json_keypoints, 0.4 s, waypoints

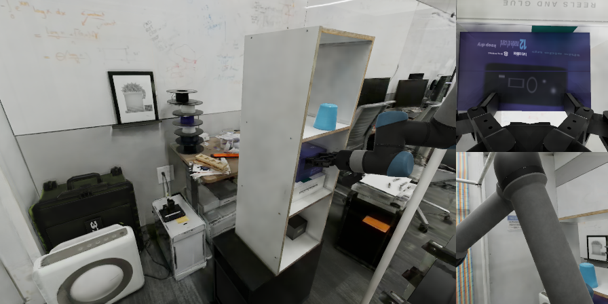R 632 -193 -134, 95 6 -31, -6 100 0, 85. Camera 171 509 217, 77 -49 -40, -52 -85 3
{"arm": {"points": [518.3, -199.9, -97.2, 635.6, -245.1, -134.0, 629.0, -140.3, -133.9]}}

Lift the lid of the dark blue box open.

{"arm": {"points": [533.3, -199.2, -75.0, 653.7, -244.3, -99.7, 647.2, -139.5, -99.5]}}
